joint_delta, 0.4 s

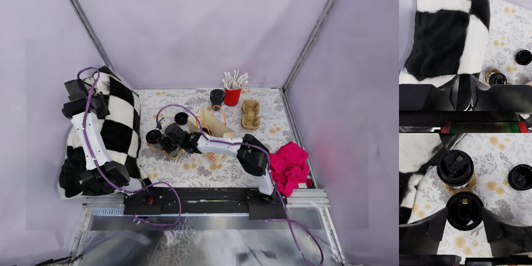R joints 64 116 88 -9 10 8, 260 184 130, 51 63 -59, 78 -62 0, 70. L joints 27 82 97 -61 6 6, 316 456 312, 67 22 -71, 32 -95 0, 24. Camera -184 4 957, 51 2 -86, 1 -100 -2

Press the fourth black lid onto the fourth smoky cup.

R500500498508499502459 L500500500500500500499
